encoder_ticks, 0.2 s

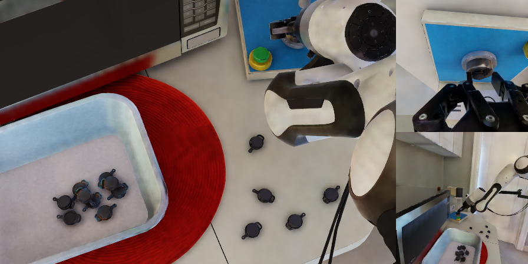R joints -37 72 15 -79 -32 189 2, 765 -287 59, 63 -9 -77, 13 99 0, 37. Camera 162 90 954, 45 -14 -88, -31 -95 0
1623,2869,2218,1144,1686,4195,2068,37

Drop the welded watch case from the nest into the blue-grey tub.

1618,2872,2220,1146,1686,4195,2065,37
